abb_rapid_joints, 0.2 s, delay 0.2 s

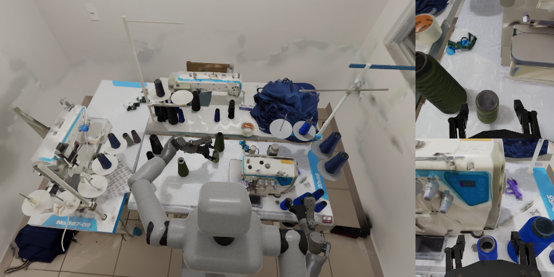R joints -64 7 40 -132 24 15 29, 252 -379 183, 87 8 -49, 10 -100 0, 70. L joints -63 32 85 -55 -48 2 -50, 541 56 114, 16 -79 -59, -98 -20 1, 71. Camera -134 49 1380, 52 3 -85, 7 -100 0
T_ROB_R: MoveAbsJ [-64.0,7.2,39.6,-131.5,24.3,15.2,29.2], vmax, fine, tool0;
T_ROB_R: g_MoveTo 70.2;
T_ROB_L: MoveAbsJ [-62.6,32.0,85.0,-54.7,-48.3,2.5,-49.6], vmax, fine, tool0;
T_ROB_L: g_MoveTo 70.9;

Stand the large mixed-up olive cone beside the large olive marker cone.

T_ROB_R: g_MoveTo 70.7;
T_ROB_L: MoveAbsJ [-64.6,51.4,83.7,-70.9,-49.6,2.8,-54.5], vmax, fine, tool0;
T_ROB_L: g_MoveTo 71.0;
